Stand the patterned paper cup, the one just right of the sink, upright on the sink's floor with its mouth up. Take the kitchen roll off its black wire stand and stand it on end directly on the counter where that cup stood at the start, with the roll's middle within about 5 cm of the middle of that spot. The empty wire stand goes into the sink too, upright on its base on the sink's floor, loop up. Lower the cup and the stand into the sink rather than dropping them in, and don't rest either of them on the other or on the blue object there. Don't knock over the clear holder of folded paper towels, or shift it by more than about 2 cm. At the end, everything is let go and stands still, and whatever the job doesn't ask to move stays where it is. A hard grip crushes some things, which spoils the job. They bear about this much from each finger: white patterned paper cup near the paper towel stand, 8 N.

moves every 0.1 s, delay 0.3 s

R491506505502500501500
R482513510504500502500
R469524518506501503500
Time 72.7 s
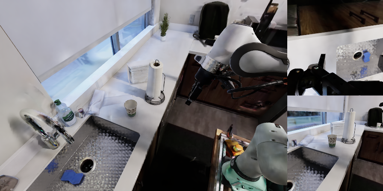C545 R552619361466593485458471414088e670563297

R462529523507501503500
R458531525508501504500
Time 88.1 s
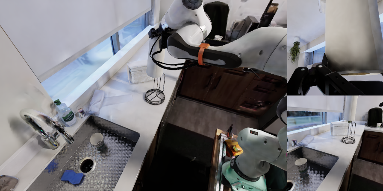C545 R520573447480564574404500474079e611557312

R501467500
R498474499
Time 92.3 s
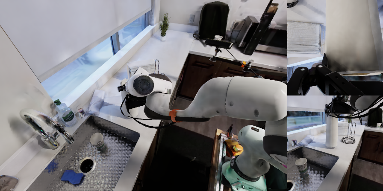C545 R477631403475565572406500466079e592566298

R500501502
R500499502
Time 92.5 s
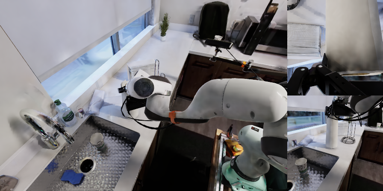C545 R478634403475565572406500466079e591566298

R500499502
R501500502
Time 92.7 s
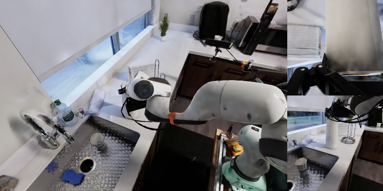C545 R477635403475565572406500466079e590567297

R501500502
hold
hold
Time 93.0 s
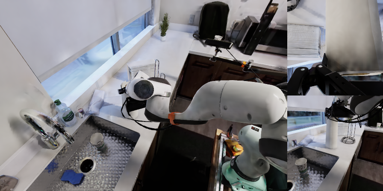C545 R477635403474565572406500467079e590567297

hold
hold
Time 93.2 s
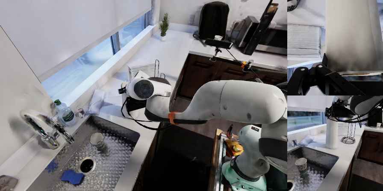C545 R477635404475565572406500467079e590567297

hold
hold
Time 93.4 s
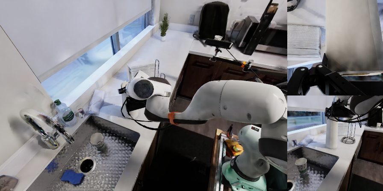C545 R477635404475565572406500467079e590567297

R500500500501499500514
R500499499501499500509
R500499499500500500509
hold
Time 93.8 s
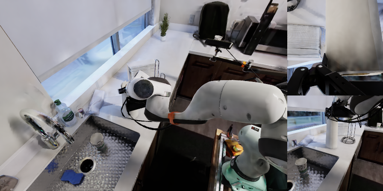C545 R477635404475565572406500467079e590567297

R503493491
R506487483
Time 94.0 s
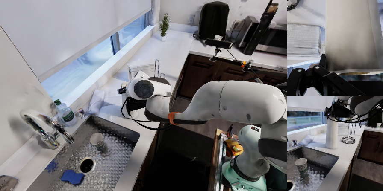C545 R477635404474564572406500466086e590567297

R509481477
R510481478
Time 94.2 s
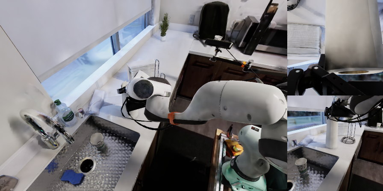C545 R477634403475564572406500467088e591567297

R514477488498498499500
R518474496495497497500
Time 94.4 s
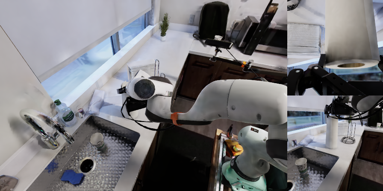C545 R478630399475565572406500467088e594565296

R525468515491494495500
R527463525489492494500
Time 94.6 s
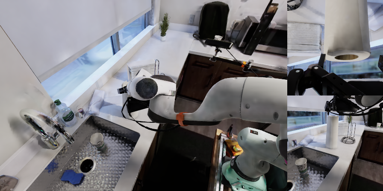C545 R480626395474565572406500466088e599562296

R531466531487491493500
R532468530487491493500
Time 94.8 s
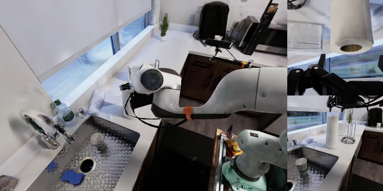C545 R486617398474570567407502462088e608558303

R534477532487491493500
R535486538487491494500
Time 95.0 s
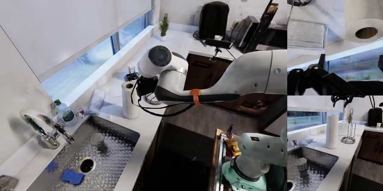C545 R491612404474575561409502458088e612557308

R537495543487491494500
R537498542488491494500
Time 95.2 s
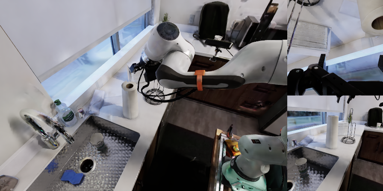C545 R498605411475581552412503452088e614556311

R536499539489492494500
R535499539490493494500
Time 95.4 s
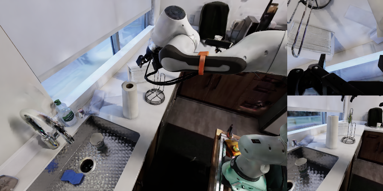C545 R506603420476587543416503446088e616556318

R527499531492494495500
R520499523493495497500
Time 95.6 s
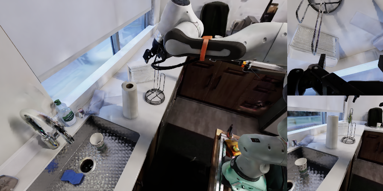C545 R514602430477591534419502441088e618558328

R508500509497498498500
R502500502
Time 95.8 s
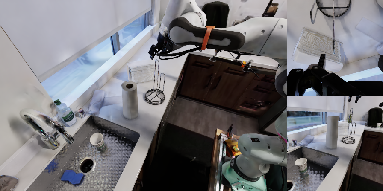C545 R521602438480594527422501437088e620560338

R497502498
R499503500
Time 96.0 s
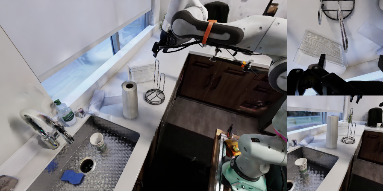C545 R524602442480596522424499435088e621563344

R501503501
R500503501
